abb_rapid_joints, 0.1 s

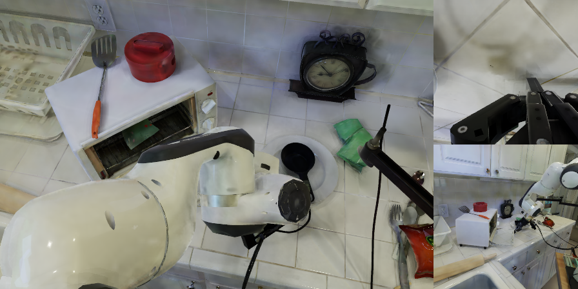R joints 36 28 -66 -135 95 136 -115, 515 -236 21, 55 14 -82, -24 97 1, 0. Camera 158 -102 792, 53 -17 -83, -33 -94 -2
MoveAbsJ [35.9,28.5,-66.1,-135.2,94.5,135.7,-114.7], vmax, fine, tool0;
g_MoveTo 0.0;

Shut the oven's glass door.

MoveAbsJ [41.0,25.2,-70.6,-134.7,89.3,137.4,-109.5], vmax, fine, tool0;
g_MoveTo 0.1;
